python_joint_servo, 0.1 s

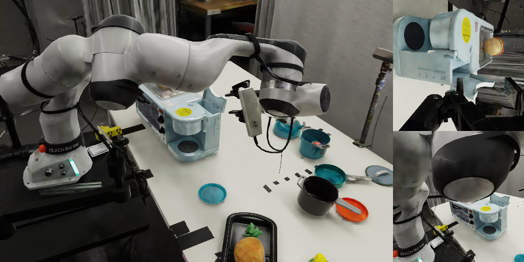R joints 110 -60 -125 -74 7 73 -29, 530 -164 300, -26 87 -42, -7 42 91, 55. Camera 54 -949 805, 34 76 -56, 91 -41 0
arm.servo_j([1.926, -1.039, -2.177, -1.285, 0.115, 1.281, -0.502])
arm.gripper.move(0.055)

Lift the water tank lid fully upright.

arm.servo_j([1.947, -1.051, -2.183, -1.224, 0.117, 1.234, -0.476])
arm.gripper.move(0.088)
